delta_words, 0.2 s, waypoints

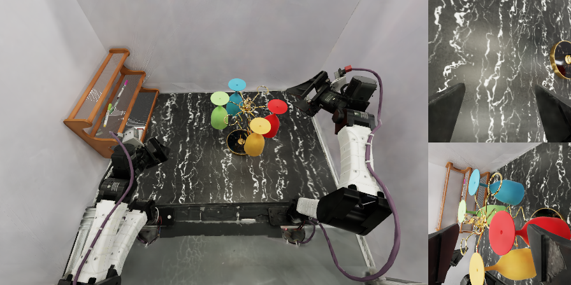R 286 497 491, -49 27 83, 57 82 7, 88. L -244 654 348, 15 47 87, 89 -45 9, 88. Camera 851, -2 86 51, 100 3 0

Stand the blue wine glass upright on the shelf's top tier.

R left 24 up 15 away 29 tipaway 2 ccw 6 tipright 15
